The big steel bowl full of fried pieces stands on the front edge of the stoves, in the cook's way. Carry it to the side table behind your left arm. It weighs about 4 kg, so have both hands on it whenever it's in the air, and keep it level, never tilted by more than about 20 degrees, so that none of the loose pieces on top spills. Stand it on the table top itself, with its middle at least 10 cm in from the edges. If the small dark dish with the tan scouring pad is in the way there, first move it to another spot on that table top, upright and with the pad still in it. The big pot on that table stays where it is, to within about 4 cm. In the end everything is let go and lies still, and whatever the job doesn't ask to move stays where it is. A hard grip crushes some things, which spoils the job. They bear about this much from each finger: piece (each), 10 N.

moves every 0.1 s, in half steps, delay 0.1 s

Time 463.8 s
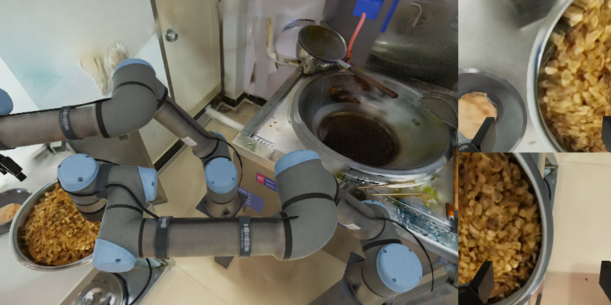C551 R404690333481598507587520454088 L319688374513599491590484460088

hold
hold
hold
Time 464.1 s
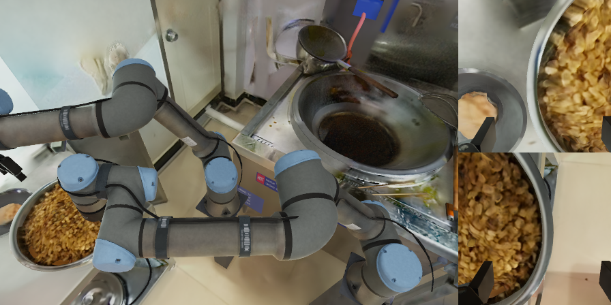C551 R404690333481598507587520454088 L319688374513599491590484460088

done
